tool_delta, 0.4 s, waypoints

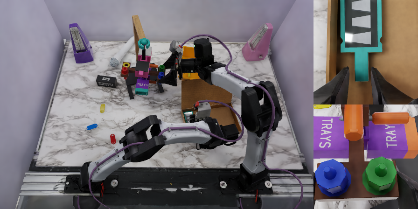R 33 766 594, -97 22 10, 11 4 99, 70. L 172 893 408, -17 61 78, 98 3 19, 20. Camera 936, 1 87 50, 100 -1 0

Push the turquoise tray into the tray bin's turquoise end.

R500500500500500500487 L486502512499500499501
